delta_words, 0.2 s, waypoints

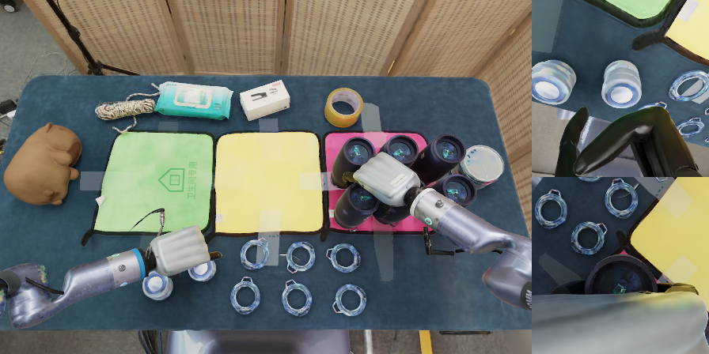R 210 703 217, -19 97 -17, -64 1 77, 75, tips -10 85 131, -20 146 143, -27 81 91, -40 84 74, -56 80 64. L -155 778 87, 16 93 -34, 91 0 42, 79, tips 21 79 134, 33 145 144, 34 79 85, 49 83 74, 61 81 59. Camera 865, 0 94 35, 100 0 0

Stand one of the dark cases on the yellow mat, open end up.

R left 11 up 16 away 6 tipaway 1 close 22i500500500 L right 0 tipaway 0 close 3t500500500i500500500
